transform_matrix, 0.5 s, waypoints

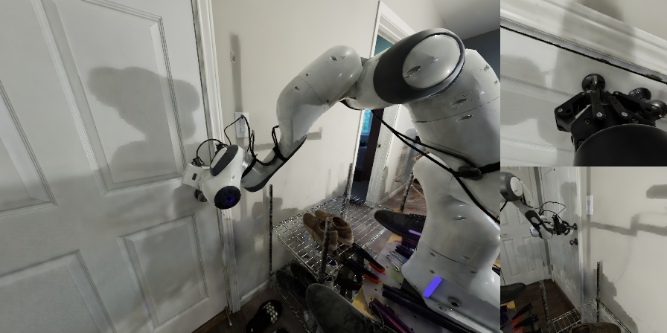R 691 447 358, 100 -6 1, -1 -31 -95, 8. Camera 55 600 525, 79 -54 -27, -57 -82 -4
matrix: -0.060 -0.012 0.998 0.691 -0.949 -0.311 -0.061 0.447 0.311 -0.950 0.008 0.358; gripper: 0.008

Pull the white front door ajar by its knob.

matrix: -0.073 -0.025 0.997 0.650 -0.942 -0.325 -0.077 0.450 0.326 -0.945 0.000 0.348; gripper: 0.068
